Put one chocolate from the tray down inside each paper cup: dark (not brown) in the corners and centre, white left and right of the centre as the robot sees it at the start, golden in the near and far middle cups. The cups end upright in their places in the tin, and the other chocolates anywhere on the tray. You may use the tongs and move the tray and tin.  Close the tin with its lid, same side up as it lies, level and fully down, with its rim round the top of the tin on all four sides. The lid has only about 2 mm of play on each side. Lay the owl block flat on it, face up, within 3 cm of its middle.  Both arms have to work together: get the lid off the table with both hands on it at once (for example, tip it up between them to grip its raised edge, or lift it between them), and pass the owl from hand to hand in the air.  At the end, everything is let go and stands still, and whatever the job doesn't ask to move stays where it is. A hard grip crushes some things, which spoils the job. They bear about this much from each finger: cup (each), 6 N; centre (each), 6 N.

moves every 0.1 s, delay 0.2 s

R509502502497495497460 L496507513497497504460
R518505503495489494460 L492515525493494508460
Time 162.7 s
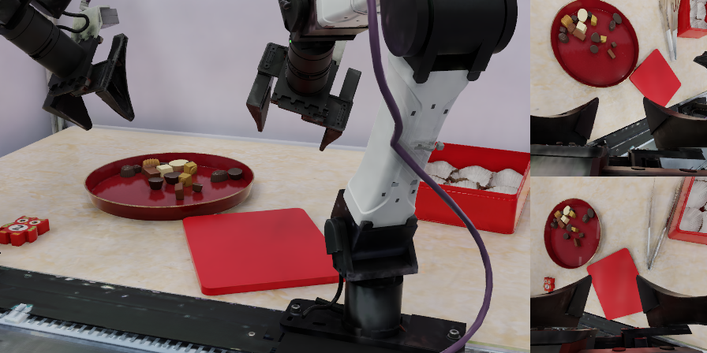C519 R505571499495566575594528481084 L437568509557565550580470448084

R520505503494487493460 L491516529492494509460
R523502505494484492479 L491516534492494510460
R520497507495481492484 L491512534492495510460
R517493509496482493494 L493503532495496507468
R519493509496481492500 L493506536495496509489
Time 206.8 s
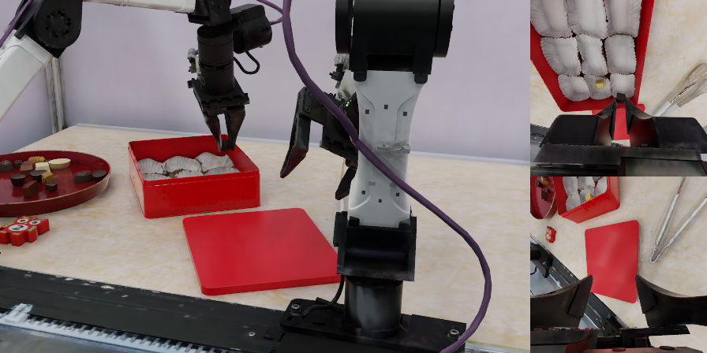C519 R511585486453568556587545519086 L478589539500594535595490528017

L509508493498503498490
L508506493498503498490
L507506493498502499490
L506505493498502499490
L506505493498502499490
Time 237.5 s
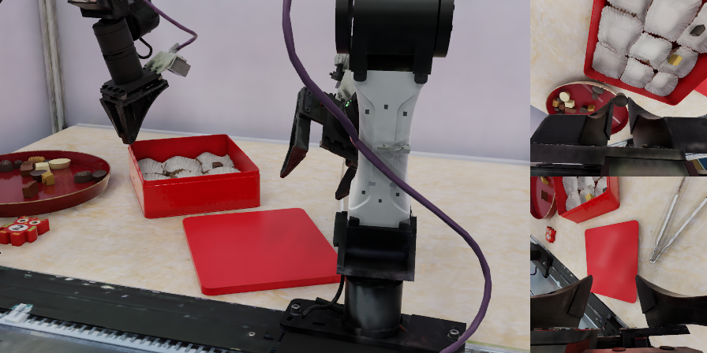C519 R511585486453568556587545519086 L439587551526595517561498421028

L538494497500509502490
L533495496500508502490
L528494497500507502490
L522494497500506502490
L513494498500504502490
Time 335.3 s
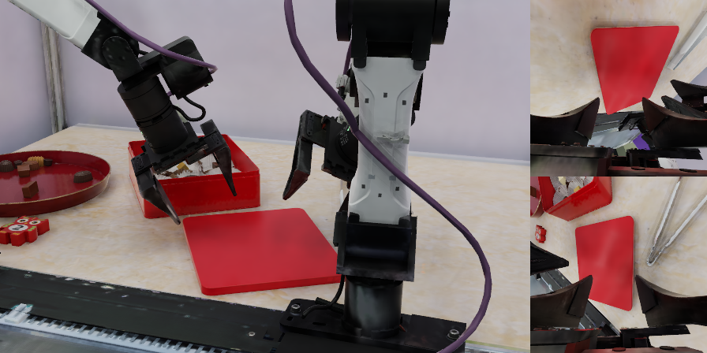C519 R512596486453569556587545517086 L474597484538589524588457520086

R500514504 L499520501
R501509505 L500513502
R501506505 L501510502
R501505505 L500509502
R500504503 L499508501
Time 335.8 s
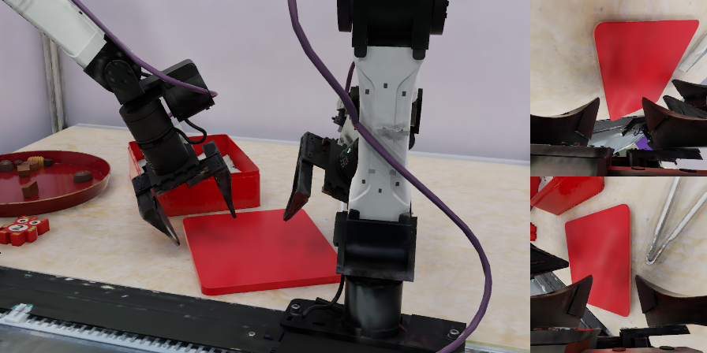C519 R512601486454569556588545517086 L474603483538590524588458520086

R499504502 L497508501
R499503502 L497507501
R499503502 L497507501
R499503501 L496508501
R499503501 L495508501
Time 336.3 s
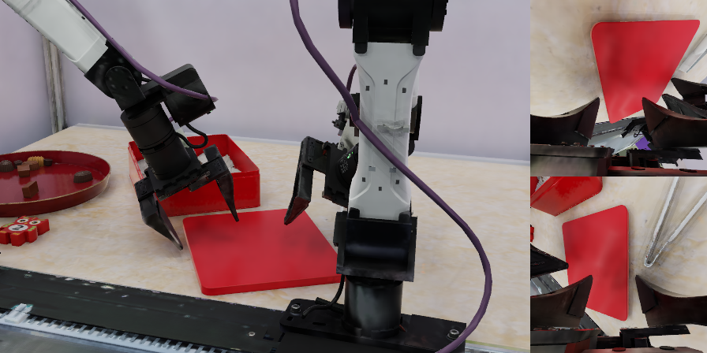C519 R512603486454568557588545518086 L475604483539589524588456520086

R499502501 L495507501
R499503500 L496507501
R499503500 L496507501
R499505499 L496508501
R499506499 L496509501
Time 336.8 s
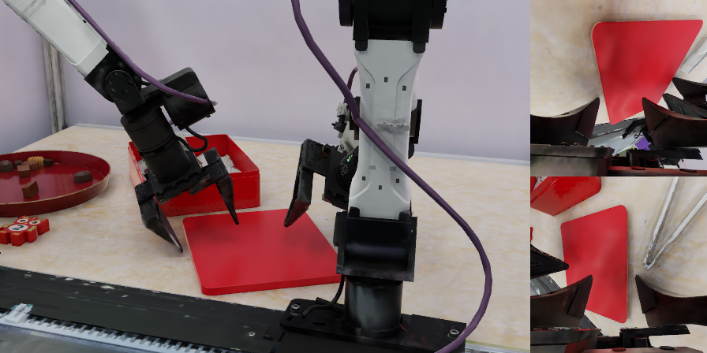C519 R512604487454568557588544518086 L474606483539589524588456520086

R499506498 L496507500
R499506496 L495507500
R499506494497500501500 L494507500
R499506494496500501500 L494507500
R499506494496501501500 L493507500
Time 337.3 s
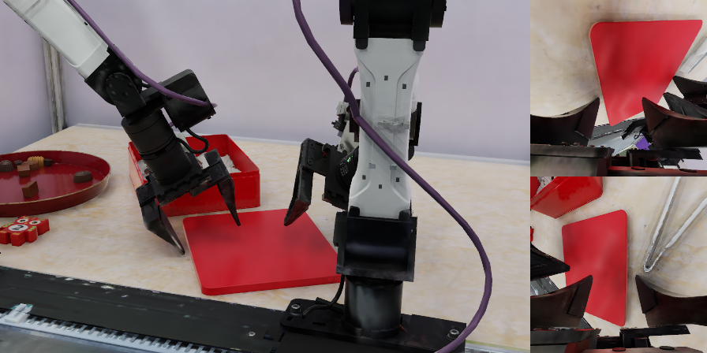C519 R512604488453566559587544520086 L475606483540589524587455520086

R499506494496501500500 L493507500
R499506494496501500500 L493507500
R500506494496501500500 L493507500
R499506494496501500500 L493507499
R497505493496501500500 L496506500
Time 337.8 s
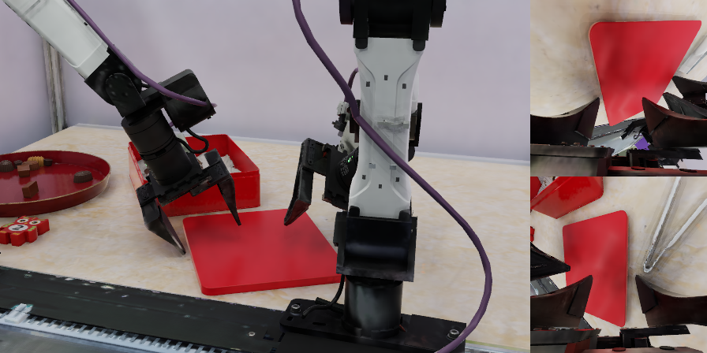C519 R512604488453566559587544520086 L475606484540588524587455520086

R494504493496501500500 L499505500
R494504493496501500466 L499505500499500503466
R496504493496501500466 L499505500499500502466
R497503494497501500476 L499503500499500502475
R494498497 L505497501
R493497497 L506497501
R493497497 L506497501
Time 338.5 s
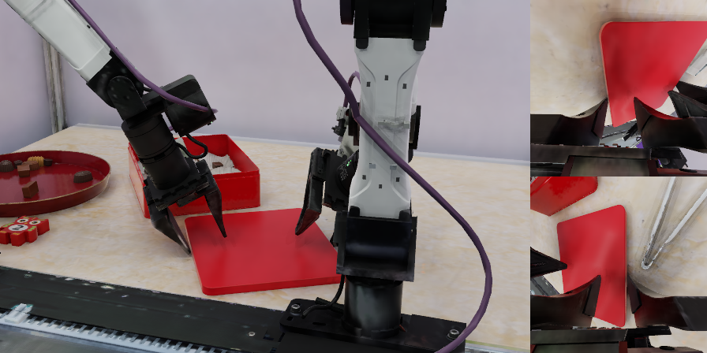C519 R513606487456568558589543518053 L473608483537590524589459520052

R494497497 L505497501
R491497498 L509497501
R488497498 L512497500
R486496497 L514496501
R484495497499498503500 L516495502
R484489496499498505500 L516489503500500496500
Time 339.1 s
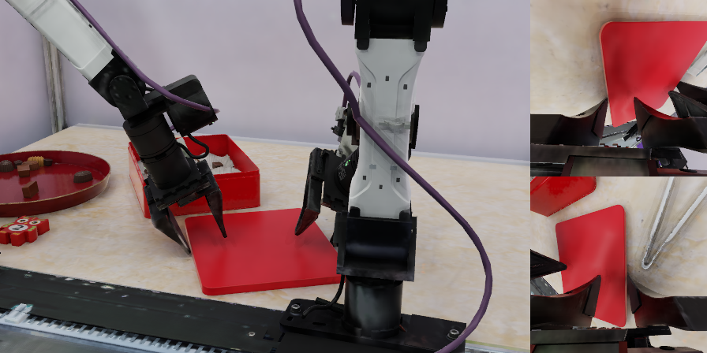C519 R513606487459570559590540516053 L474608483534591523590461520052

R484484497499497506500 L515483503501500495500
R485475496500497507500 L516474502501500494500
R487468498500496507500 L518466502501500493500
R490454501502497506500 L521450502501499491500
R492442506504497505500 L524436501502499489500
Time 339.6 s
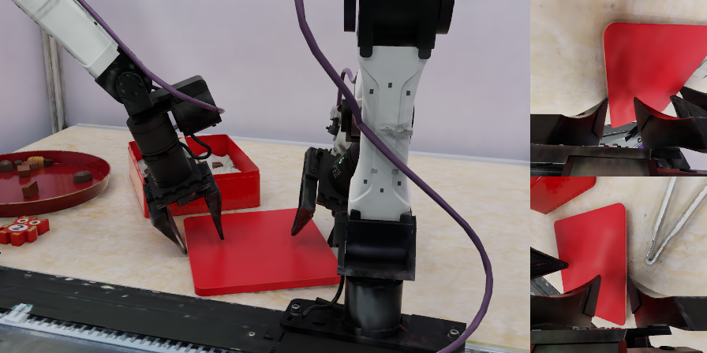C519 R511603484459572556590541513054 L472608483528593522592467521052

R493435507505496505500 L524426502502499488500
R492435505504496505500 L523419501502499487500
R492439502501496505500 L521418502502499487500
R491442500500496505500 L520419502501499487500
R488443502500496505500 L518421505501499486500
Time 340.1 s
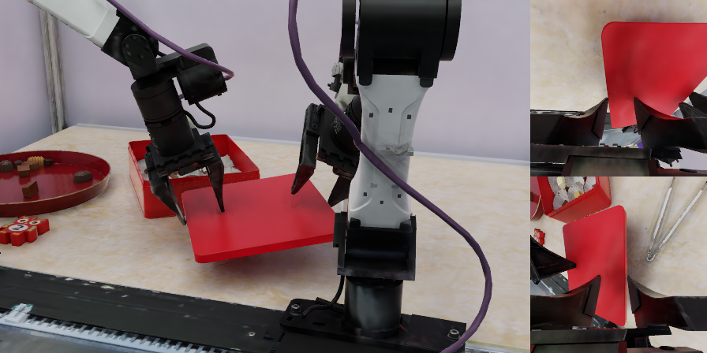C519 R511584486459570559590540514054 L473592483526594522593469520052

R485444506500496505500 L515422509501499486500
R478456517500496505500 L507435521501499486500
R472469528500496505500 L502447531502499485500
R475483524500496505500 L505461528501499485500
R475489530500498505500 L505468530502500484500
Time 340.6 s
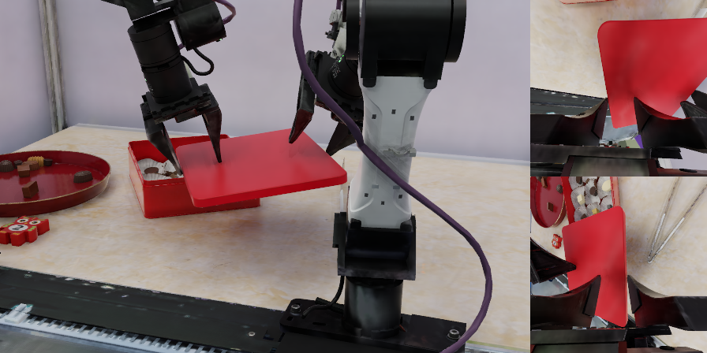C519 R508570490458570557590541516054 L470577487525594522593470521052

R475486538504498505500 L507472530502501483500
R478481538507498504500 L510474523501502483500
R475479545509498504500 L508475527501501483500
R475477549511498504500 L508477529502502483500
R478475546512498504500 L511478522502503484500
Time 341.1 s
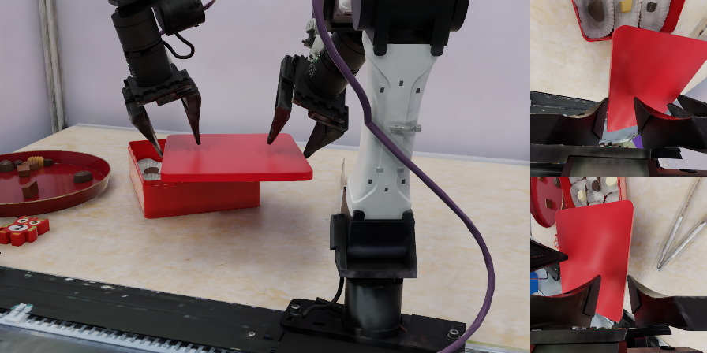C519 R501574497457575549589543513054 L462576500523594524592471525052

R475476552512498505500 L509479526502503483500
R474475554513498504500 L507479528502504483500
R477474549513498504500 L510479522502504483500
R473474553513498504500 L507478526502504484500
R473475554513498504500 L506479527502505484500
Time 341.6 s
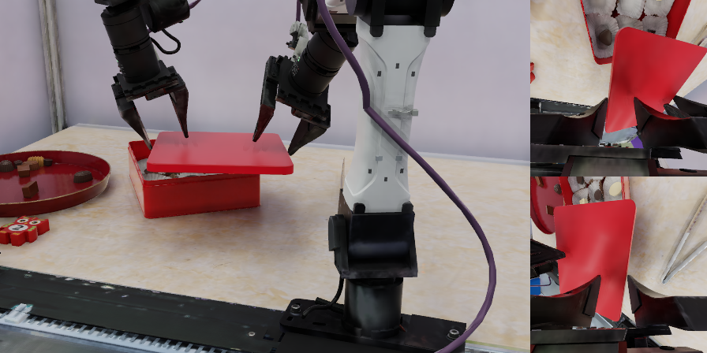C519 R495576508456576548589543514054 L455577511523594524591471528052

R476473550513499504500 L509479520502505485500
R473475552513498505500 L507480525502505485500
R472476553513498504500 L506481527503505485500
R476474549513498504500 L509481521502505486500
R473476552513498504500 L507482527502505486500
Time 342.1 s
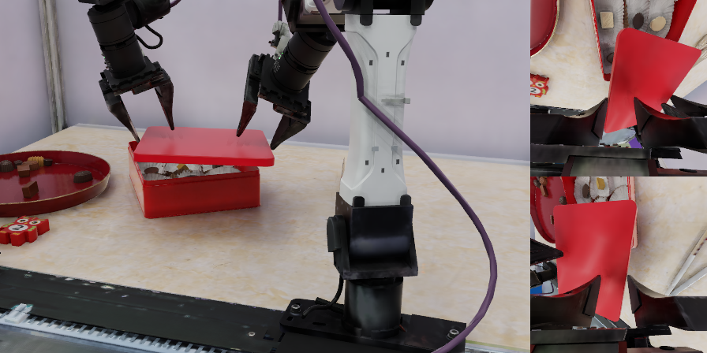C519 R489576518455576548589543515054 L450577519524594524591469529052

R472477552512498504500 L506484530502505487500
R476475548512499504500 L510484524502506487500
R474477547512498504500 L508483526503505487500
R475478542511498504500 L509482524503506487500
R476477544511498503500 L509481525503506487500
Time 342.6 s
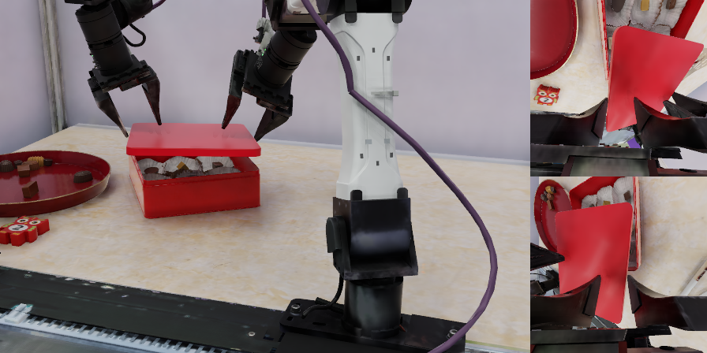C519 R482577531454574548588544517053 L443578531525594524589468531052

R479477537510498503500 L513481519503506487500
R480479530509498503500 L514482515503506488500
R482479526509498503500 L515482513503506488500
R483479527509499503500 L515482513503506488500
R482480527509498503500 L515482513503505488500
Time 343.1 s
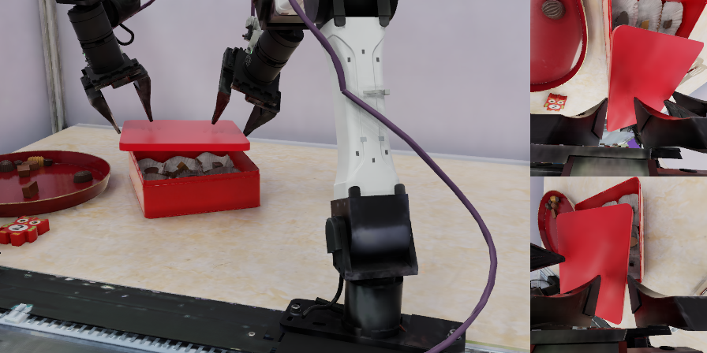C519 R479577538454574549588543518053 L439578537525594525589468531052

R481480525509498503500 L515482510502505488500
R483479524509498503500 L516482510503505488500
R483479523509498503500 L516482510503505488500
R483479523509498503500 L516482509502505488500
R484479522509498503500 L517482509503505488500
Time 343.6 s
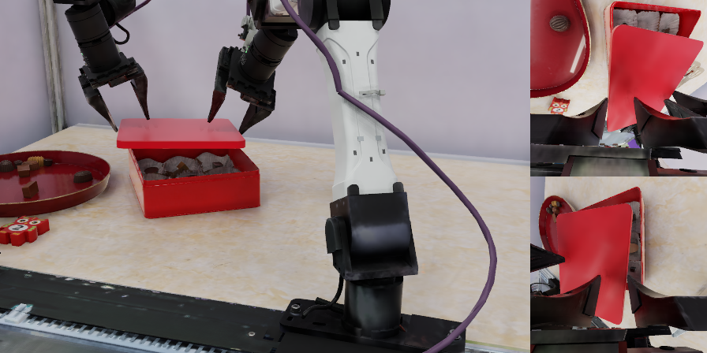C519 R476577542454574549588543518053 L437578541526593525589467531052

R486480519509498503500 L518481506503505488500
R487480516509498503500 L519482503502505488500
R487479515509498503500 L520481502502505488500
R487479515509498503500 L520481502502505489500
R487479516509498503500 L520481502503504489500
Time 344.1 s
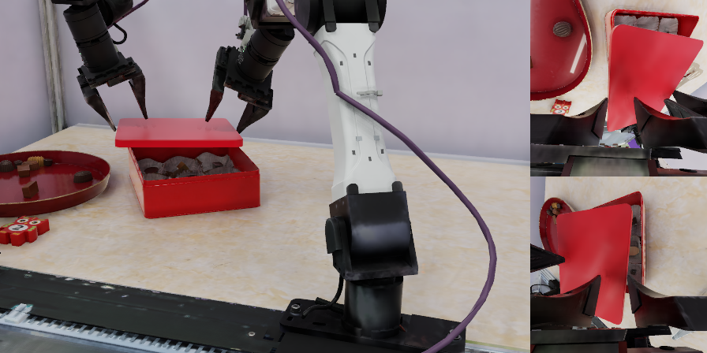C519 R476577544454574549588543518053 L436578542526593525589467531052

R488480514509498503500 L520482502502504489500
R488485510507498503500 L519484500502504489500
R488491505505497503500 L518484500502504489500
R488493503503497503500 L518485499501504490500
R488493502503497503500 L518485499501504489500
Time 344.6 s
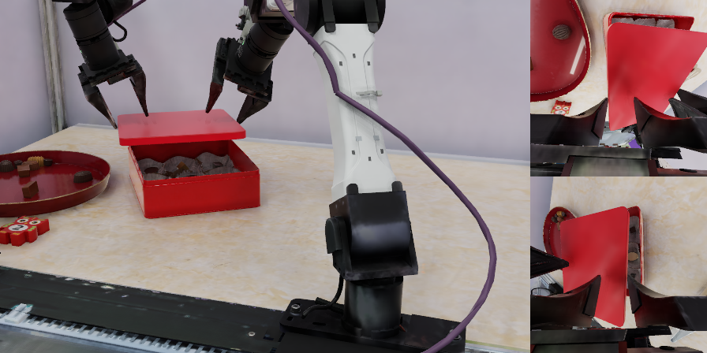C519 R476574547455571553589542519053 L437577543527593525589466530052

R489504502503497503500 L516497498501503490500
R490516501503497503500 L515509497501503490500
R491526501503496503500 L513518496501503490500
R492533497501496503500 L513520496501503490500
R493530497501496503500 L512514498502502490500
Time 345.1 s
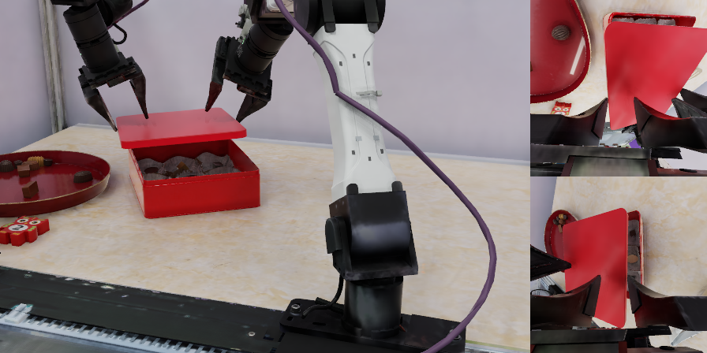C519 R475576548454570555588542520053 L437581542527593524589466529052

R493520499501496503500 L512505501503502490500
R494517498501496503500 L511503502503502491500
R496516497500496503500 L510501502503502491500
R497517495500496502500 L510502501503502492500
R498518494499496502500 L509502500502502492500
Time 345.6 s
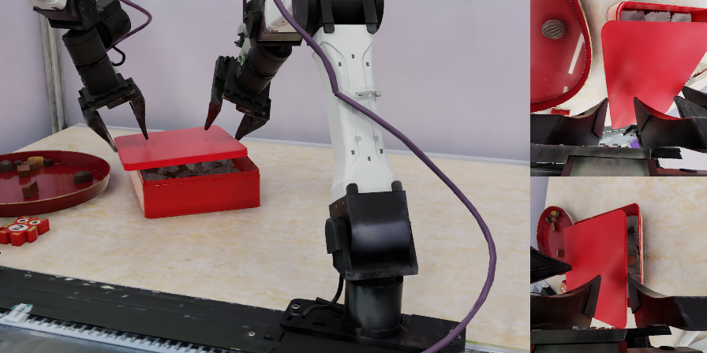C519 R475583549454569556588542520053 L436588542529592525589464529052

R499518494499496502500 L508502500502502492500
R500519494499496502500 L508501500502502492500
R499517494498496502500 L508500499501502493500
R500515494498496502500 L508497499501502493500
R500513494498496502500 L509495499501502494500
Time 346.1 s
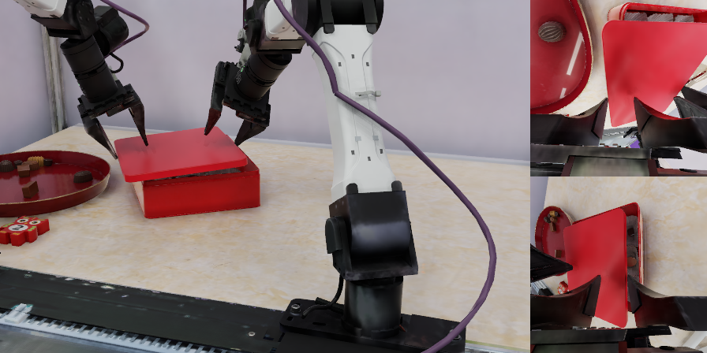C519 R475585549454568557588542521053 L436591542530592525588463529052

R500511494498496502500 L509495498501503494500
R500511493498496502500 L509496498501503494500
R500510493498496502500 L509496498501503494500
R500510493498497502536 L509496498501502494536
R499506495498498502536 L508495499501502495537
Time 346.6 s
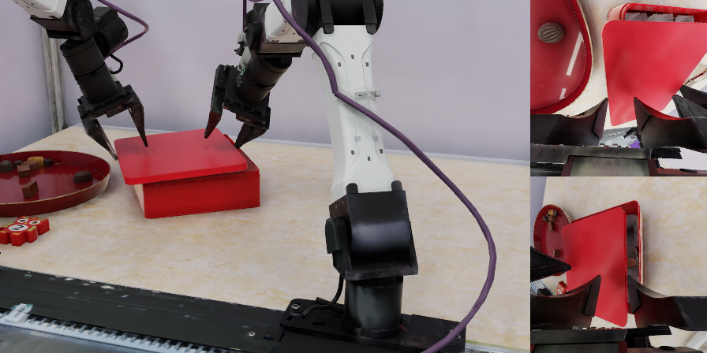C519 R475587549453568556588542522053 L436591542531592525588462529052

R500503498499499500526 L503496499501500497527
R509503504501503497500 L493501495499499503500
R511503505501504496500 L491502495498498504500
R510502505501504497500 L491503496498498504500
R510502505500504497500 L491503496498498505500
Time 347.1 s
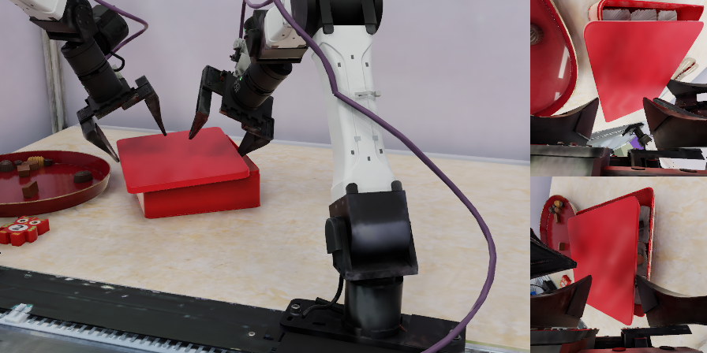C519 R472588546447567551584547526089 L441589543540588527585454525089

R512501505500504497500 L489503495498499505500
R512501505500504497500 L488503495498499504500
R509501504500503497500 L490503497499499503500
R509500504500502498500 L492504498499500503500
R508500503 L494504499499500503500
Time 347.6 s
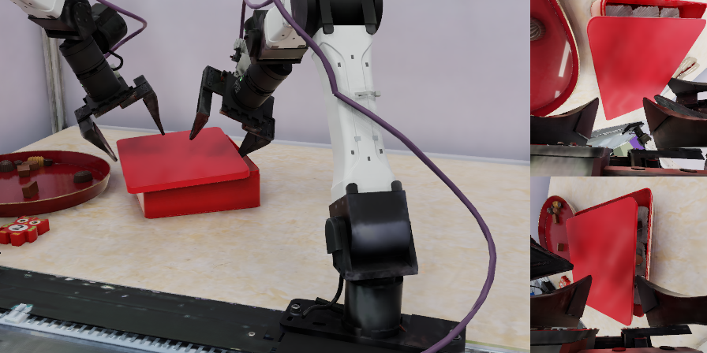C519 R472588546448567552585546525089 L440588541539588526585454526089

R508500503 L494504499499500503500
R507500503 L494504500499500503500
R507500503 L494504500
R506500502 L495504501
R505499502 L496503501
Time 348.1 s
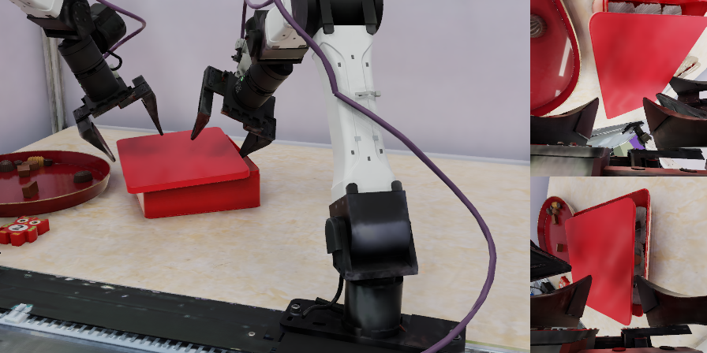C519 R473588547448568553585546524089 L439589540538589525585456527089

R502498501 L497503502
R500498501 L498502502
R499497501 L499502502
R499497502
R499497501
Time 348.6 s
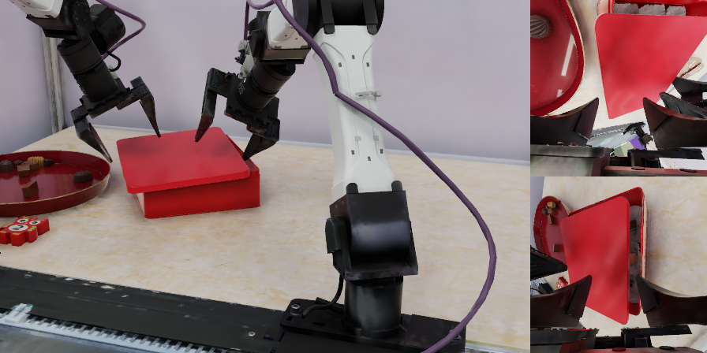C519 R475589547450569553586545523089 L438589541537589525586457527089

R499498501
hold
hold
hold
hold
hold
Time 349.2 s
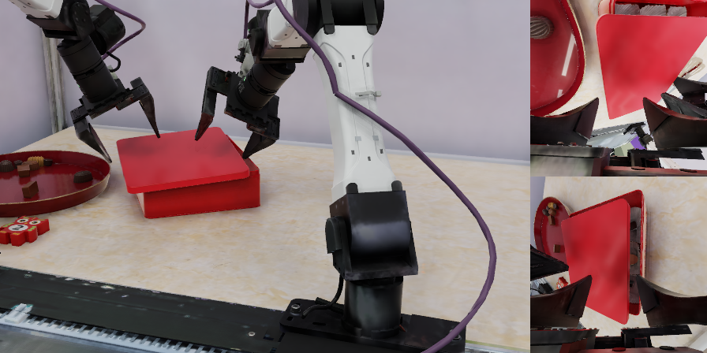C519 R475588547450568553586545524089 L438590541537590525586457527089

L501498501
L501498501
L501498501
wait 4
R501493501 L499494499
R503487501 L497488499
R505475501 L495476498
R506467500 L494465497
R506472483499500496491 L490469495500500501460
R506480466499500492491 L487475492501501501460
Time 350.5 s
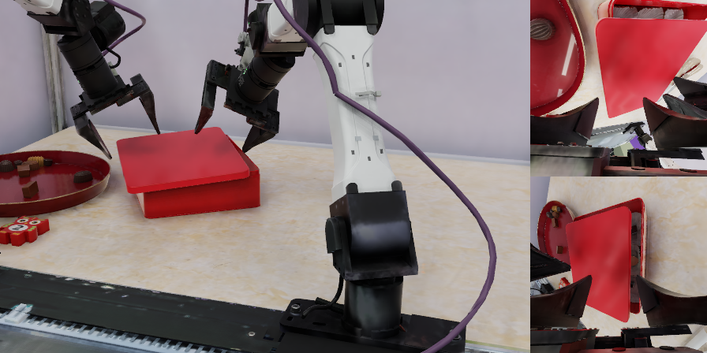C519 R475582549450568554586545524088 L438584542536590525586457527084

R505488455498500490493 L485485489500501502460
R503495449499500487500 L485495490498501504460
R498500449501499485500 L486501491498501506460
R497510447501499483500 L485504492498501508469
R501510461500500486500 L488503495499501506490
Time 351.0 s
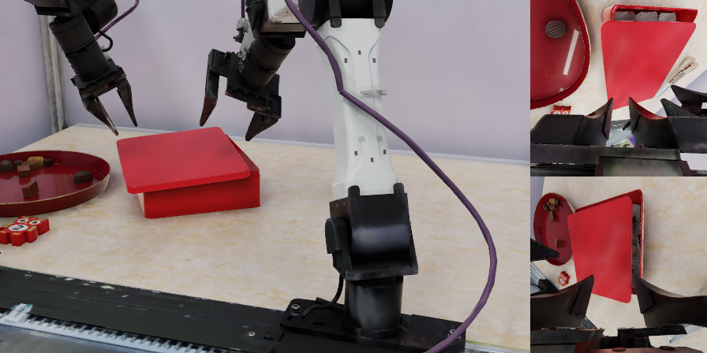C519 R475580535458574552591535525081 L434581540534591523588460528005

R503510465502501486500 L487505496499501507500
R505509465503501485500 L487507496499500508500
R505513455502501482500 L485509496498500509500
R501505465503500486500 L488508497498500507500
R502506467503501486500 L487510496498500508500
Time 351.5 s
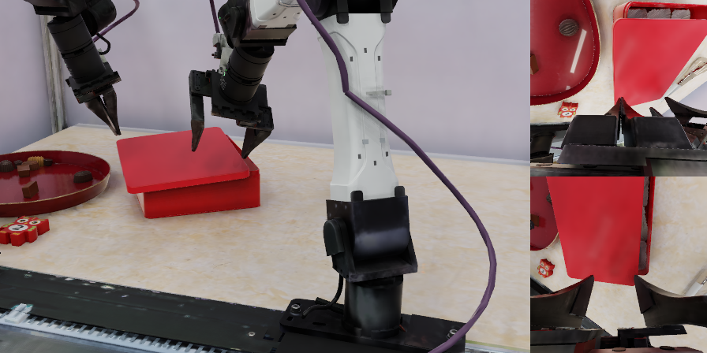C519 R474586522469580550594520526081 L431582539528593523590466528000

R507512466503502485500 L485512496497500509500
R508518461502502484500 L484512496497500510500
R506525471502502488500 L482517495496501512500
R505527487503503493500 L481519495496501513500
R508531500503505497500 L484525496497501510500
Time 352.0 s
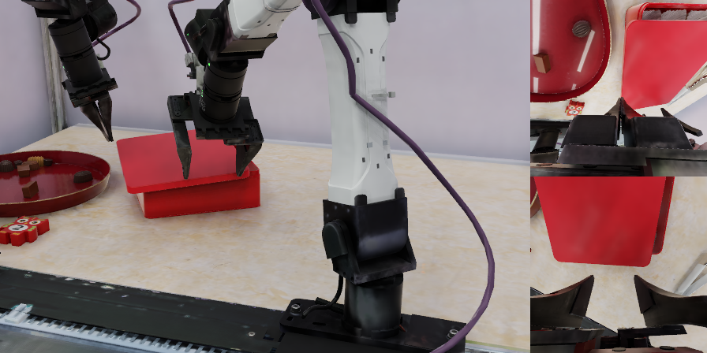C519 R472592509480584550595504531081 L427586539520596520592474528000

R506534504503504498500 L488531496498500507500
R505529503502504499500 L492535496499500505500
R506521500501504499500 L494539496499500504500
R506510500501503499500 L502532500
R506505500502503499500 L509524503
